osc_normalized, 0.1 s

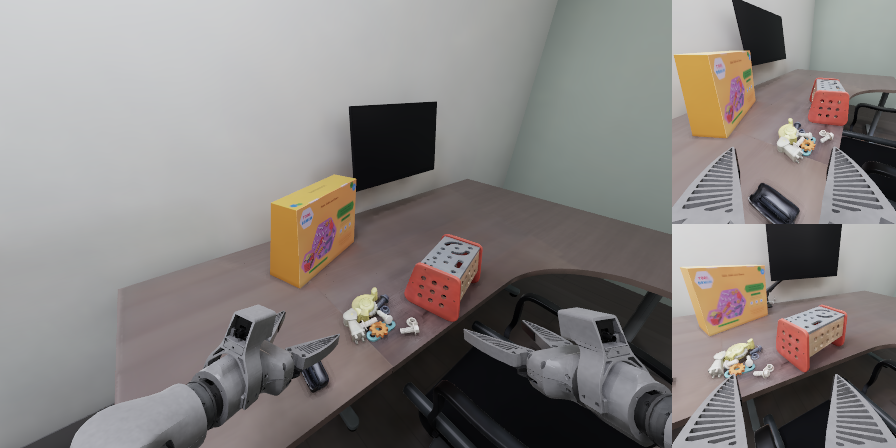R 424 -301 209, 88 15 -45, 17 -99 0, 119. L 434 81 209, 81 -43 -40, -47 -88 0, 119. Base. Head 0 27. Camera 41 24 650, 89 0 -46, 0 -100 0

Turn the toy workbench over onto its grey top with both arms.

[0.000, 0.000, 0.000, 0.000, 0.000, 0.000, -0.98, 0.000, 0.000, 0.000, 0.000, 0.000, 0.000, -0.98, 0.031, 0.000, 0.000, 0.000, 0.000]
